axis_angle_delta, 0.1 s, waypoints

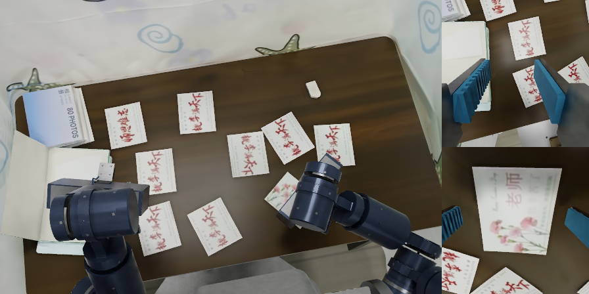R 293 -197 46, 4 -4 -100, -63 77 -6, 92. L 354 192 228, 36 -10 -93, -26 -97 0, 37. Camera 82 31 1211, 31 -6 -95, -18 -98 0

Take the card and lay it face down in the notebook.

right position: -0.1 0.0 -2.0; rotation: -0.09 -0.99 -0.12 0.2
left position: 0.0 -0.3 0.0; rotation: 0.38 -0.83 0.42 0.3; gripper: 3.6
